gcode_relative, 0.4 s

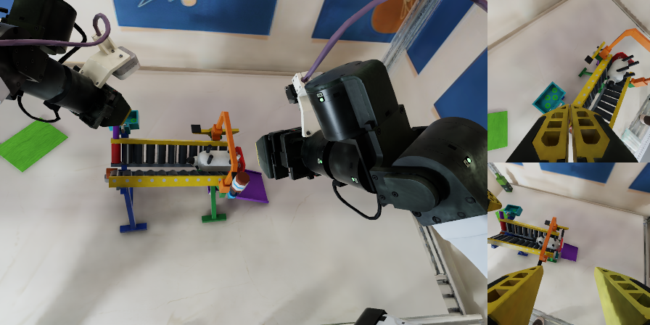R 276 -144 311, 66 19 -73, 28 -96 0, 70. L 393 130 237, 31 -48 -82, -69 -71 15, 0. Camera -1 -2 699, 53 -14 -84, -8 -99 12

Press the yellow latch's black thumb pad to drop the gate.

T1 G91 G1 X6.7 Y-43.3 Z-9.4 A-0.6 B0.4 C-0.5 S70.2
T2 G91 G1 X2.8 Y-47.4 Z-14.8 A1.9 B4.0 C2.6 S0.0
